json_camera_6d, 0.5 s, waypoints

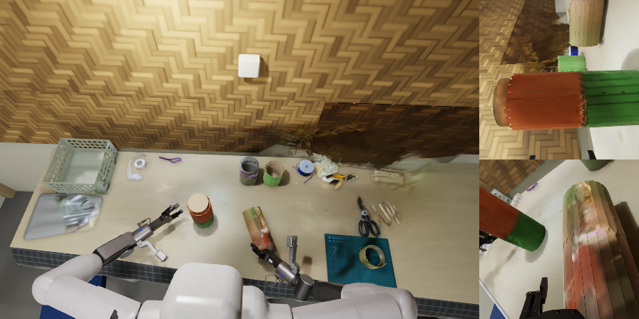R 78 380 1144, -65 -37 66, 66 15 73, 45. L -273 222 1155, 79 -54 31, -2 48 88, 70. Camera 1259, 2 -48 -88
{"right": {"position": [0.078, 0.380, 1.144], "rotation": [0.376, -0.915, -0.149, 0.661, 0.152, 0.735], "gripper": 0.045}, "left": {"position": [-0.273, 0.222, 1.155], "rotation": [0.618, 0.695, -0.368, -0.017, 0.480, 0.877], "gripper": 0.070}}

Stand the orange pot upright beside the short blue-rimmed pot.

{"right": {"position": [0.077, 0.376, 1.145], "rotation": [0.374, -0.915, -0.154, 0.661, 0.146, 0.736], "gripper": 0.046}, "left": {"position": [-0.273, 0.222, 1.155], "rotation": [0.618, 0.695, -0.367, -0.018, 0.479, 0.877], "gripper": 0.070}}
